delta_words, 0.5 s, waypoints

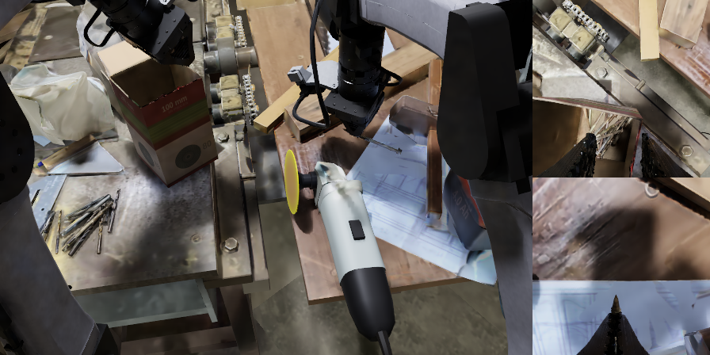R 114 495 508, 6 100 7, 52 -9 85, 4. L -143 355 534, 28 87 41, 74 7 -66, 31. Camera 567, -4 77 64, 100 6 0

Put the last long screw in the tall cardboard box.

R left 23 up 50 away 18 tipaway 1 cw 40 tipleft 17 close 4 L right 67 up 23 away 1 tipaway 20 ccw 1 tipright 17 open 1
